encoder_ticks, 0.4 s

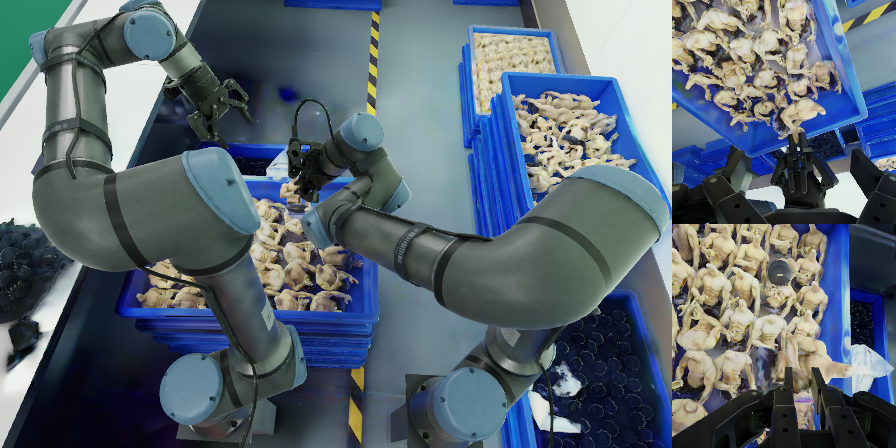R joints -47 -101 -117 -25 105 -53, 483 107 767, 15 49 -86, 97 9 22, 18. L joints -66 -107 -77 -113 71 -36, 539 243 886, -25 -48 -84, 89 -45 -1, 88. Camera -92 -14 1600, 50 2 -87, 5 -100 0
1512,900,716,1768,3242,1446,18,1294,829,1173,764,2850,1644,88

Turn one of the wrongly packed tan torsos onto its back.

1512,900,716,1768,3242,1446,0,1224,646,1290,663,2848,1391,88
